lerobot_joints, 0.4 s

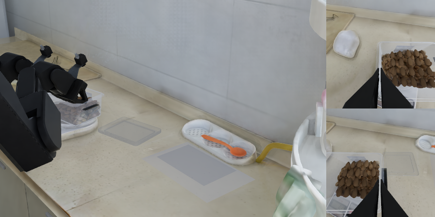R joints -28 -3 61 -85 -11 -48 60, 455 96 118, 70 18 -69, 25 -97 -1, 3. L joints 2 -14 -16 109 3 33 -63, 417 243 118, 71 19 -68, 25 -97 0, 3. Camera -137 -1043 621, 57 72 -39, 79 -62 0
{"right_j1.pos": -27.6, "right_j2.pos": -3.4, "right_j3.pos": 61.2, "right_j4.pos": -84.9, "right_j5.pos": -11.3, "right_j6.pos": -48.3, "right_j7.pos": 59.5, "right_grip.pos": 3, "left_j1.pos": 2.0, "left_j2.pos": -13.7, "left_j3.pos": -16.5, "left_j4.pos": 109.3, "left_j5.pos": 2.7, "left_j6.pos": 33.3, "left_j7.pos": -63.3, "left_grip.pos": 3}

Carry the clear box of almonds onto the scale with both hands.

{"right_j1.pos": -27.8, "right_j2.pos": -3.0, "right_j3.pos": 61.7, "right_j4.pos": -84.7, "right_j5.pos": -11.3, "right_j6.pos": -48.3, "right_j7.pos": 60.0, "right_grip.pos": 0, "left_j1.pos": 2.2, "left_j2.pos": -13.5, "left_j3.pos": -16.2, "left_j4.pos": 108.8, "left_j5.pos": 3.6, "left_j6.pos": 32.9, "left_j7.pos": -64.5, "left_grip.pos": 0}
